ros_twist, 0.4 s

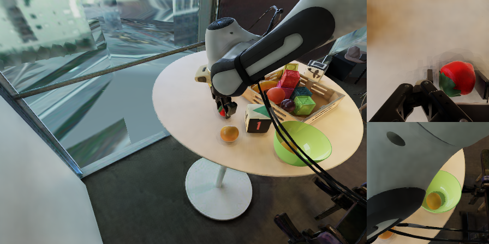R 669 15 16, -3 -22 -98, -99 16 0, 57. Camera 316 441 499, 58 -38 -72, -55 -83 0

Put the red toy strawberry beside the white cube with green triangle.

twist: {linear: {x: 0.002, y: 0.001, z: 0.106}, angular: {x: 0.00, y: 0.01, z: 0.01}}
gripper: {position: 0.088}
